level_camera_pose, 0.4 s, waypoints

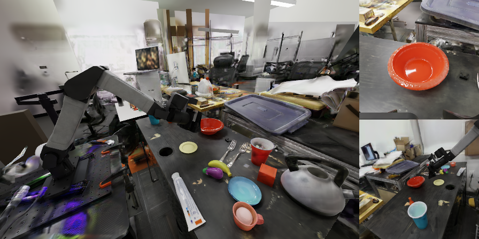R 45 331 578, 62 49 61, 70 1 -72, 74. Camera 419, -4 42 90, 100 9 0
R511583395562549561570501428074

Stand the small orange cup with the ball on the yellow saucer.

R522575354581553526530501405074
